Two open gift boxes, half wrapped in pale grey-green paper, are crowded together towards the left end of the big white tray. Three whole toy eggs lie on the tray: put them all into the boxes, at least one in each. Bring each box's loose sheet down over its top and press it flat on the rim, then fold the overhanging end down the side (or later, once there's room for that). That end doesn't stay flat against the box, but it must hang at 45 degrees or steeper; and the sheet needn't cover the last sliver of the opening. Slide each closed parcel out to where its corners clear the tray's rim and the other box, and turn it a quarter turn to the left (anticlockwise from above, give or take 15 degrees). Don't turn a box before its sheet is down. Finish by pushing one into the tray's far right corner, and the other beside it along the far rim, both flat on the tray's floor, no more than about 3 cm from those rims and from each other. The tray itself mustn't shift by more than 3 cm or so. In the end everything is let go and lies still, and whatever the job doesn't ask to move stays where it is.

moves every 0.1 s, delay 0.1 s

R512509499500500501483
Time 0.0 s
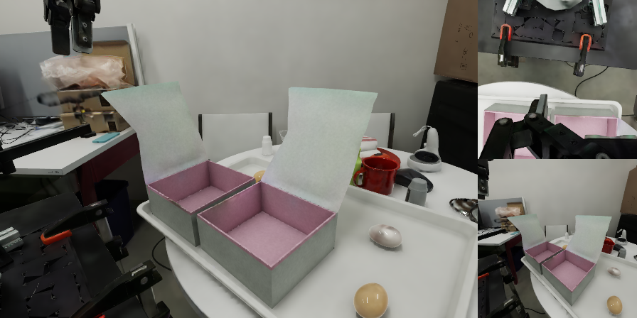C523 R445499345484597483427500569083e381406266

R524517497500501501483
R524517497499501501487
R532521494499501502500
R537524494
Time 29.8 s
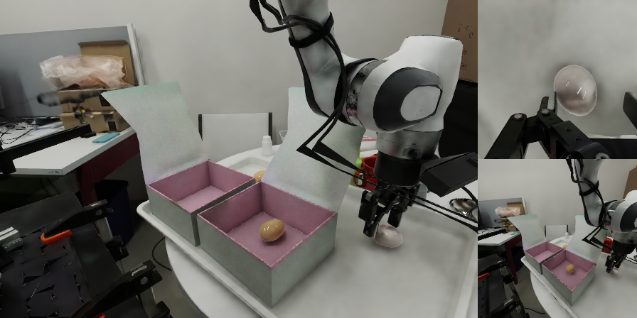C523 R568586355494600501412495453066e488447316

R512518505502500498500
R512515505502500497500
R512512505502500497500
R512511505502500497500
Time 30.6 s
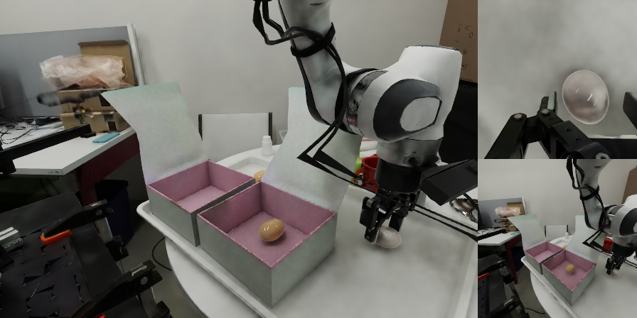C523 R570590355495600502411497454066e489451316

R504504503
R502501502
R500498502
R499497501
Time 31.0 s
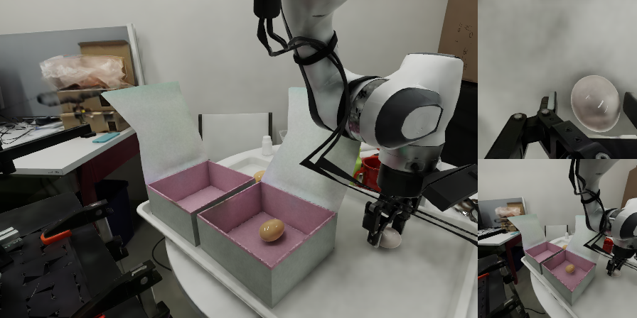C523 R571592356496600502411498454066e490453317

R498498500
R497498499
R497498498
R498498498
R498499498
R498499498
R497499498
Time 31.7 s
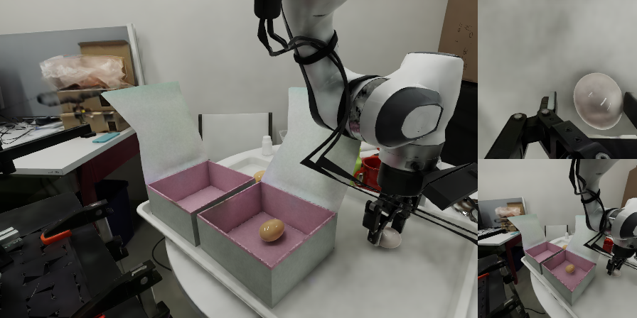C523 R572592356497600503411498454066e490453316

R497499499
R497499499
R497499499
R498499499
R498498499
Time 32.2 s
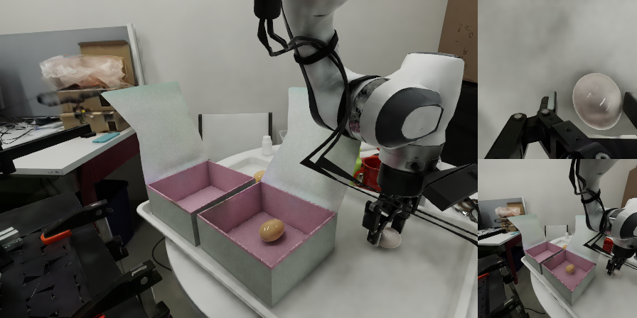C523 R571592356496600503411498454066e490453316

R499498499
R499498499
R499498499499499500460
R499498499499499500460
R499498499499500500460
R500499499499500500460
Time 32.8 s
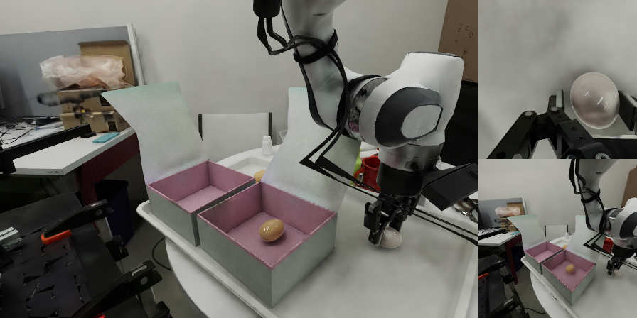C523 R571591356496600503412498453049e490453316

R500500499499500500460
R500501499500500500460
R500501499500500500460
hold
